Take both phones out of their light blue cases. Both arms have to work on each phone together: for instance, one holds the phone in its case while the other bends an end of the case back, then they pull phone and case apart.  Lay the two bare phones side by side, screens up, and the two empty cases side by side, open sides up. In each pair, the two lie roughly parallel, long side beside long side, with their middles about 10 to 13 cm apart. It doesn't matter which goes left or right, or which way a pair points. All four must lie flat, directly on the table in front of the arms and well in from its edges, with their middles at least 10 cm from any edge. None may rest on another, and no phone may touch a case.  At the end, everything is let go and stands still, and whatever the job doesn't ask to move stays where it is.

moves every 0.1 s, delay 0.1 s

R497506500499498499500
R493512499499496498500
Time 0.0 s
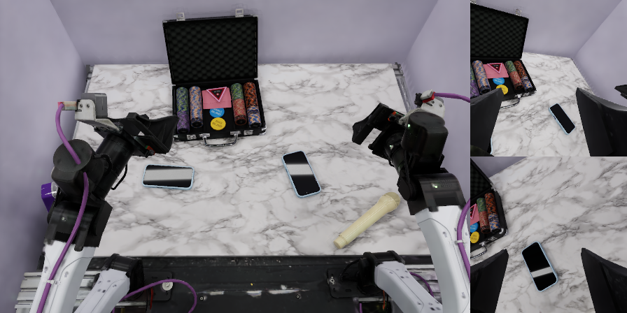C560 R584673366504541591592535480087 L463644355539494592580452463087

R486525498498493495500
R480534498498489492500
R480528499500489492500
R482525500502489491500
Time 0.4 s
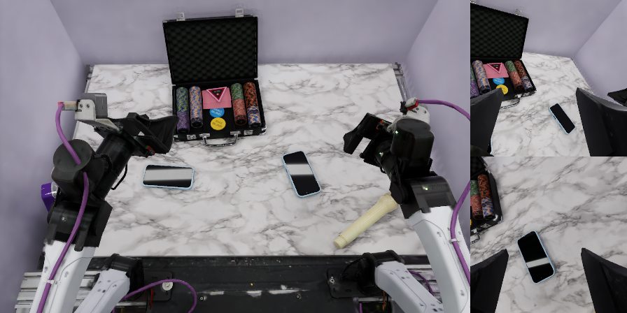C560 R580683365499547588594531485087 L463644355539494592580452463087

R483523502503489491500
R481526502503488490500
R480528502503488490500
R479529502503487490500
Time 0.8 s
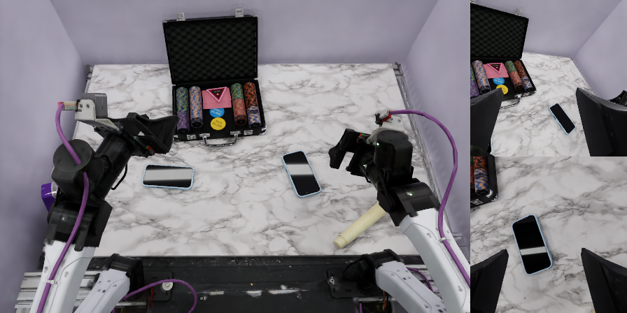C560 R573695363490551586597524497087 L463644355539494592580452463087

R480529503503488490500
R480530504503488489500
R480531505502488489500
R480531505503488490500
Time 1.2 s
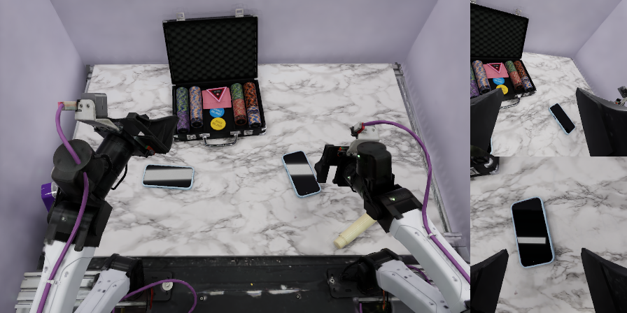C560 R566707361482554582598516511087 L463644355539494592580452463087

R481531505503489490500
R483528506504490492500
R485522507505491493500
R489514508505494495500
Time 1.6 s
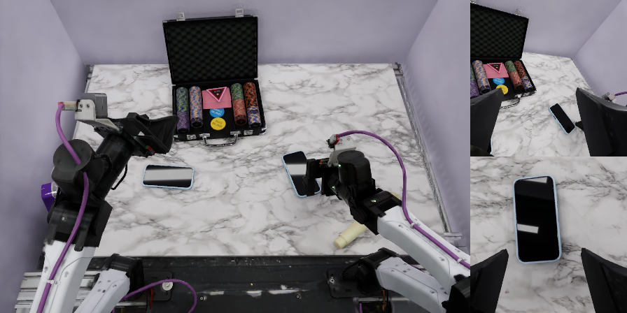C560 R560720359477559577597508523087 L463644355539494592580452463087

R491509508506495496500
R493507508506497497500
R495508506505498497500
R497508505504498497500
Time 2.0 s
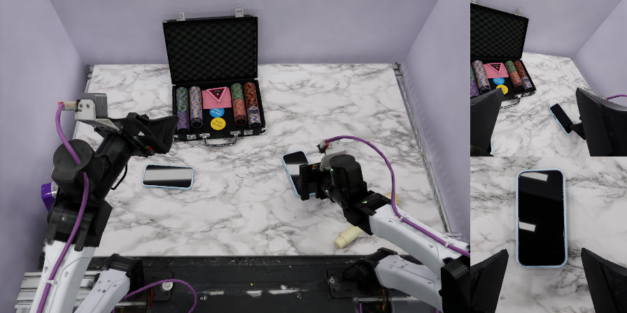C560 R557725360474560576596505528087 L463644355539494592580452463087

R497505505504499498500
R498504505504499498500
R499505505504499498500
R500506504504500498500
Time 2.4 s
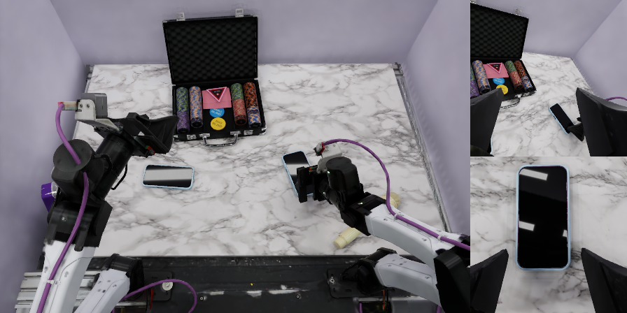C560 R556728360474560576595504530087 L463644355539494592580452463087

R500505504504500499500
R500501504504500499500
R500498505504500499500
R500496505504500499500
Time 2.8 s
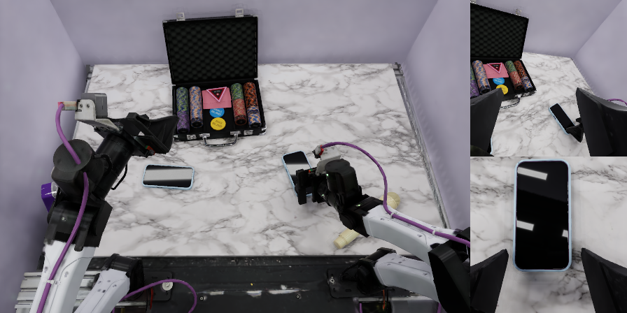C560 R556730360474560576595504530087 L463644355539494592580452463087

R500497504503500499500
R500498503503500498500
R501499502
hold
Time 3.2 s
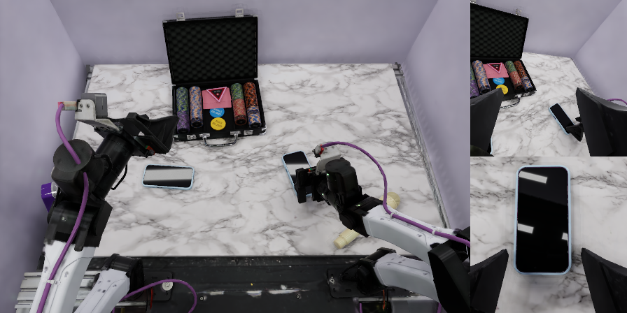C560 R556730361473558577595503530087 L463644355539494592580452463087

hold
hold
hold
hold
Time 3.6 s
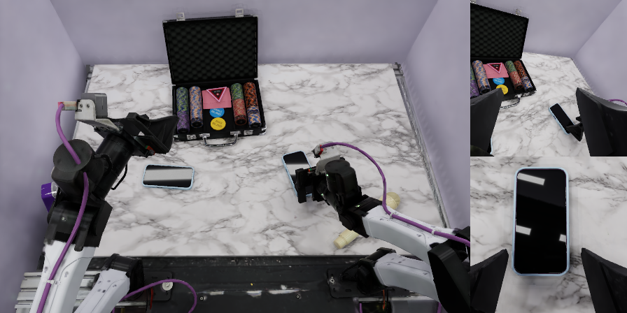C560 R557730361475557578595501530087 L463644355539494592580452463087

hold
R499501499
R498501499
R497502498498501500500
R497503498
R497503497497502500500
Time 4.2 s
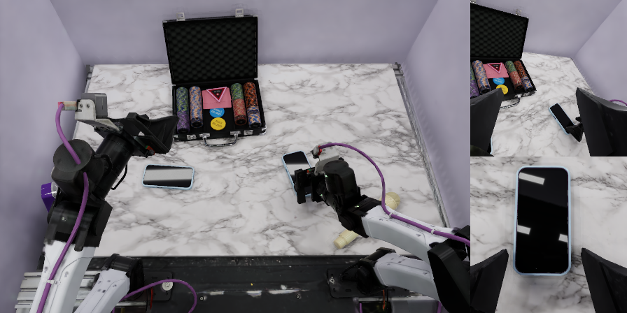C560 R556730361474558578595500531087 L463644355539494592580452463087

R497503497497503500500
R497504497496503500500
R498506498495503500500
R500508499495504500500
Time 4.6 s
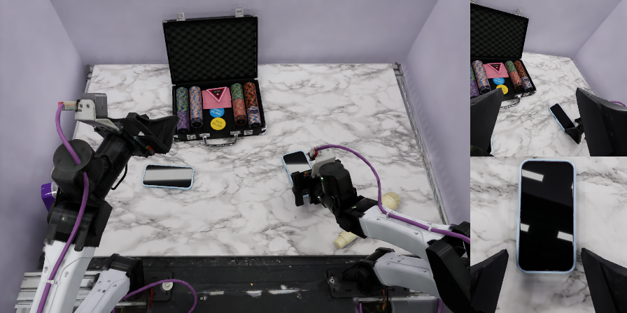C560 R555732359475560576595499531087 L463644355539494592580452463087

R500507500495503500500
R500504501496503500500
R500502502497502501500
R499502503497502501500
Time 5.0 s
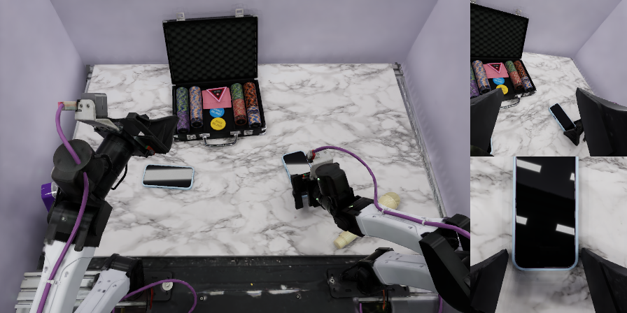C560 R555736358478564574595498530087 L463644355539494592580452463087

R499500504497502501500
R499500505498502501500
R500499504498502501500
R500499503498502501500
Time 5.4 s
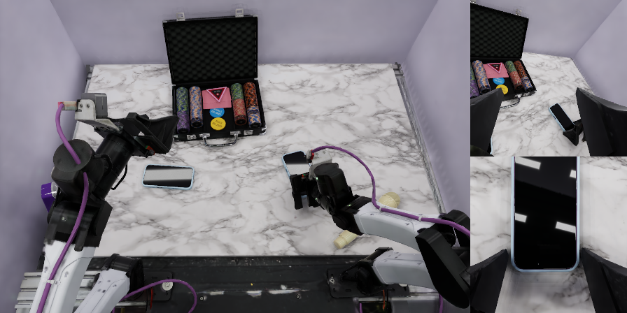C560 R555737358478565573595498530087 L463644355539494592580452463087

R500499502498502501500
R500499502498502501500
R500499502498502501500
R501499502498502501500
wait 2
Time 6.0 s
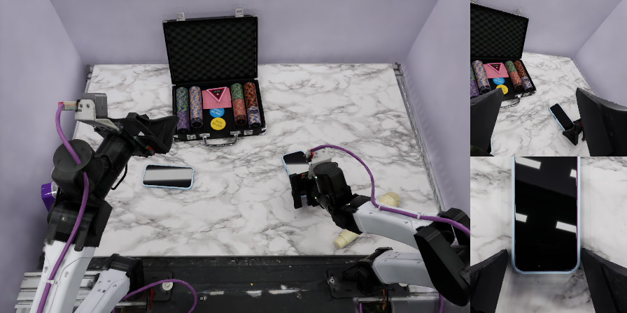C560 R555737359478565573595498530087 L463644355539494592580452463087

hold
hold
hold
R499499501
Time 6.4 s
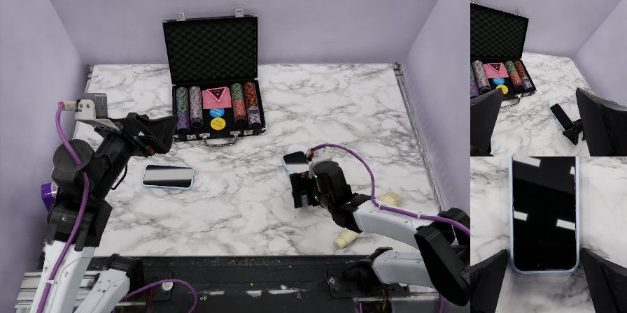C560 R555737359479566572596499529087 L463644355539494592580452463087

R499499501
R498499501
R498499501500499500474 L502504500497499500500
R498499501500499500474 L504509500494498500500
R498499501500499500481 L508519501487496500500
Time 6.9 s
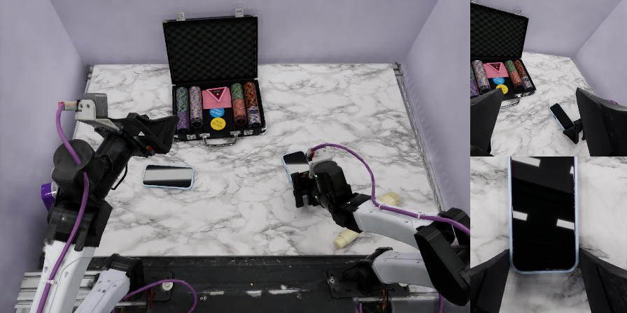C560 R556737359479566572596499528077 L464644355539495592579452464087

R498499501500499500486 L510527502482493500500
R498499501501499500486 L510533504477490500500
R498499501501500500486 L508535504475488500500
R499496501 L505536504474486500500
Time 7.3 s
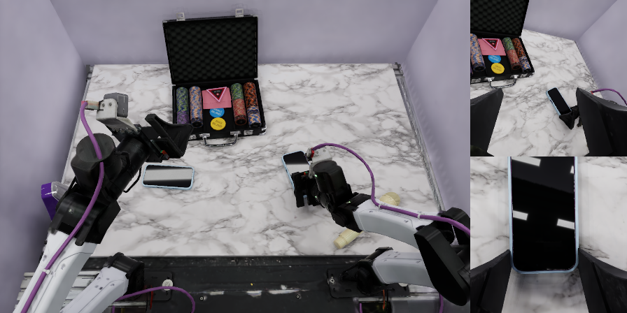C560 R556737359480567572596499528075 L470654355539512591580446473087

R499494501502500501490 L504536503474485501500
R500486502503500501490 L505536502474485501500
R499480502504500502490 L506535501474485500500
R498471502506499502490 L506534500474485500500
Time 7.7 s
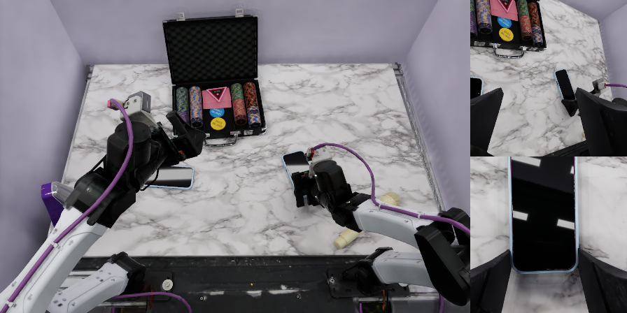C560 R556736358480567571596499528075 L475667356531539587583444495087

R495464504509499503490 L507535499474485500500
R487463504509496503490 L508533498475486500500
R479466503509493503490 L509532498475487499500
R467474500506489501490 L509533498475487500500
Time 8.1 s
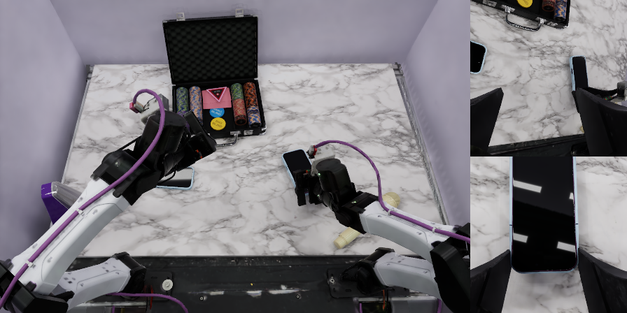C560 R554730358477565573595500530075 L480680357522563575583448520087

R459481497505486501490 L511533497474488500500
R453485496504483500490 L513532495474489499500
R451489497503482500490 L514531493475490499500
R463490499503486500490 L510521493481492498500
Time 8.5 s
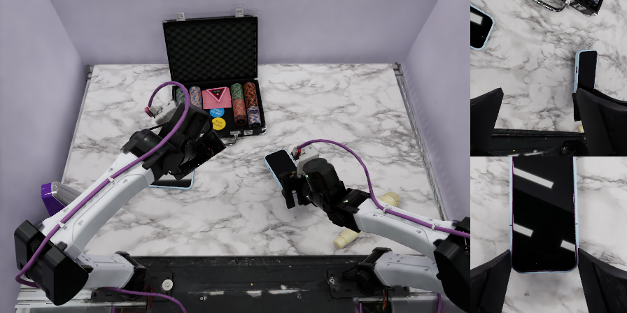C560 R543727355467565568590500544075 L484692358513580558580457542087

R461488500503486501490 L510520493481493498500
R457486499504485502490 L512520493480493498500
R461486500504486502490 L511516495483494499500
R458488498504484502490 L511522494481493500500
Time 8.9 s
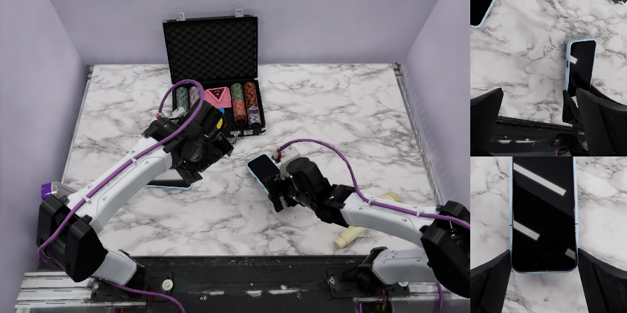C560 R532728353459568561583499556075 L488700357511590542577466554087

R456488497503484503490 L510524493479492500500
R461487499504486503490 L508517495483493499500
R459486498504486503490 L509520495480493500500
R462486498504487504490 L507520494480493500500
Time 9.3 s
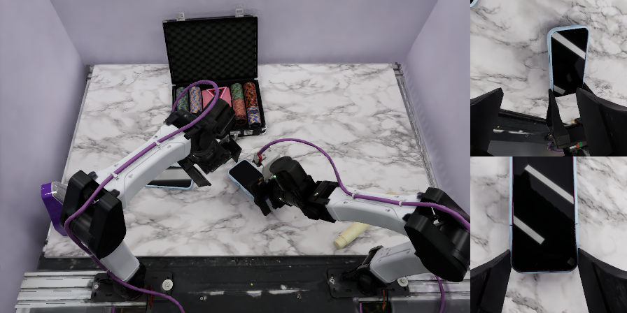C560 R522729351452570553574500567075 L492709357509596526574477563087

R466486500504489504490 L507516496482493500500
R471487499504492504490 L506517495483493500500
R477487500504494504490 L503513493484494500500
R479487501505495504490 L503509495486494500500
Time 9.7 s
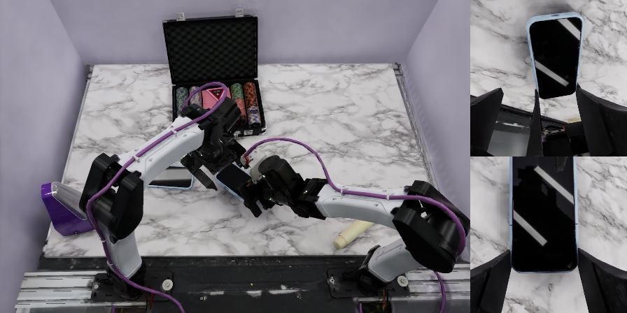C560 R515728350447570548568501573075 L496716357508599510570487570087

R481487502505496504490 L502508495487495501500
R483487502505497503490 L500506495489496501500
R483486503505497504490 L500504494490496501500
R482486503505498504490 L499503495490496501500
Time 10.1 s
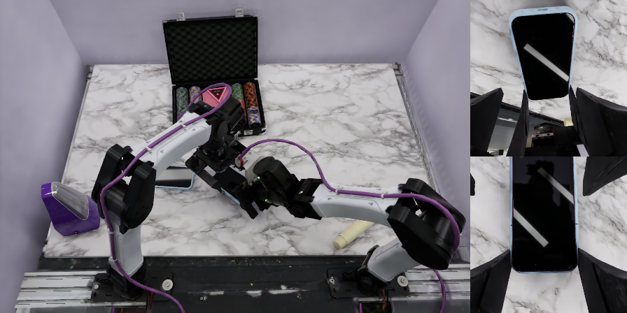C560 R512729349446570547566501575075 L498720357508600501568493573087

R483487503505498504490 L499503495490496501500
R486488503504499504490 L497502496492497502500
R487487504505500504490 L495500495493497502500
R488486505505500504490 L495497495495498502500
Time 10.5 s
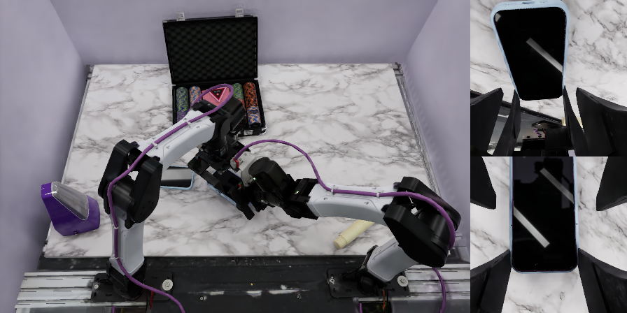C560 R509729348445570545564501576075 L499722357509600496567497574087

R488486505505500504490 L495495496496498501500
R490486505505501504490 L494496496496498502500
R492487505505501504490 L494496496496498502500
R492487505504501504490 L495497496497498502500
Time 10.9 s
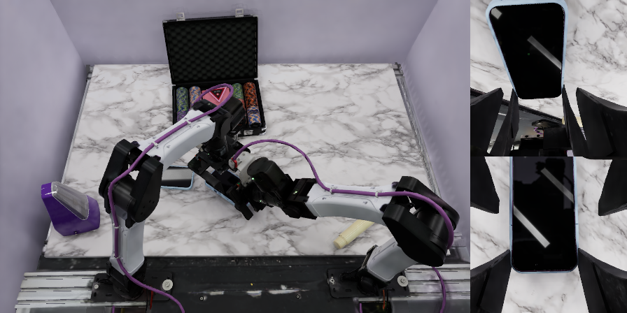C560 R508728348445570545564501577075 L499722357509599495566498575087

R493487506505501504490 L496499496
R493487506504501504490 L498500497
R494489505504501504490
R495490505503501503490
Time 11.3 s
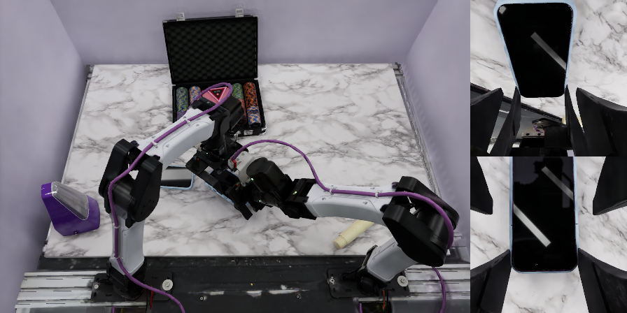C560 R508728348445569546564500577075 L498721356507599492565501576087

R496492503502500503490
R498494502
R499496501
R500497500
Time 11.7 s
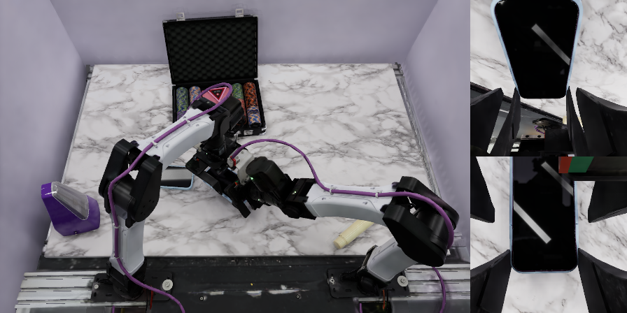C560 R506726349443567548564500576075 L498721356507599492565501576087

R500497500
R500498499
R500498499
hold
hold
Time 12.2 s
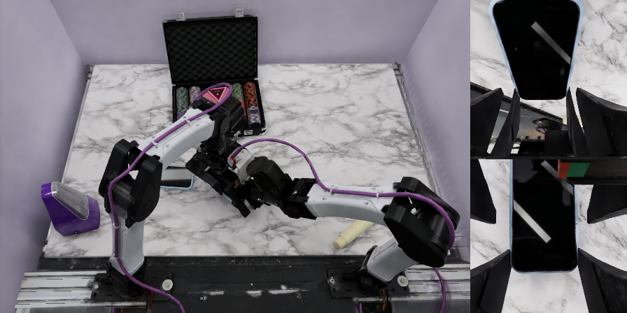C560 R506725350443566548564500576075 L498721356507599492565501576087

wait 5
R500499500
R499497501500501499490
R497492502
R495488504500502499490
R495486504
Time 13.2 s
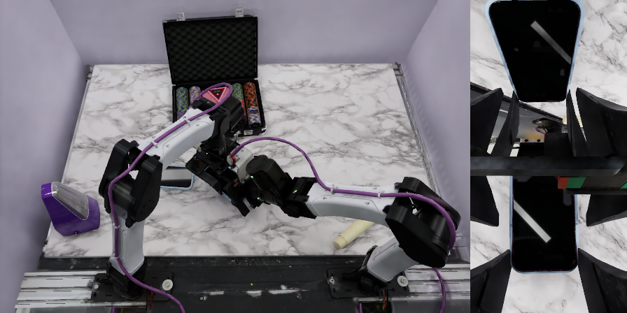C560 R505724350442566549564500576075 L498721356507599492565501576087

R496486503
R498489502499502498490
R500491501498502497490
R501494500499502497490
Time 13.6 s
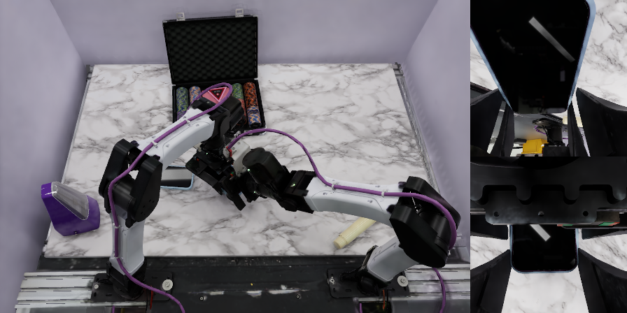C560 R503718352442565549565500576075 L498721356507599492565501576087

R502497500499502497490
R503500499499502497490
R504502499499502497490
R503502499
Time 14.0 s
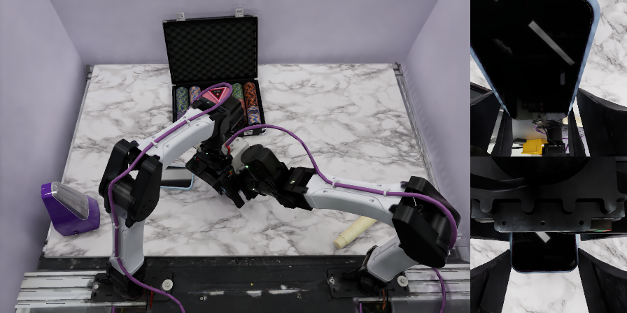C560 R502716352442565549565500576075 L498721356507599492565501576087

R502501500
R502501500
hold
hold
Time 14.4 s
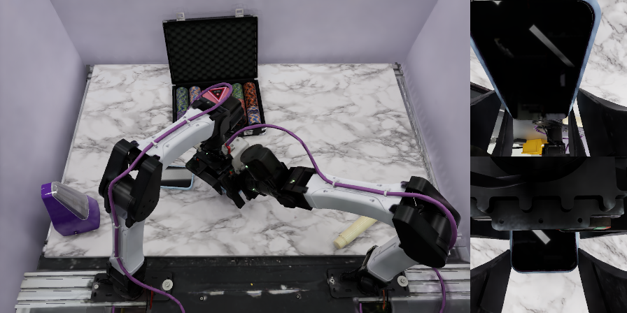C560 R503716352443566549565500576075 L498721356507599492565501576087

hold
hold
hold
hold
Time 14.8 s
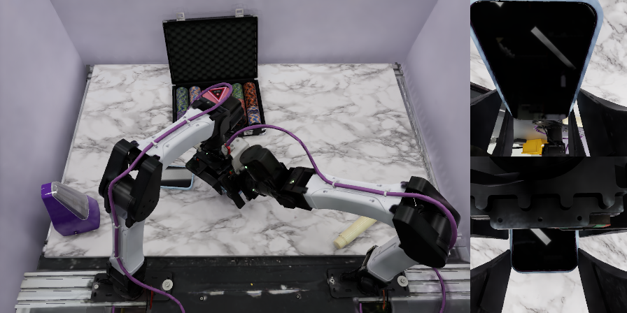C560 R503716352444567550566499575075 L498721356507599492565501576087

hold
L500500500500500500478
L500501500500500500478
L500500500500500500484
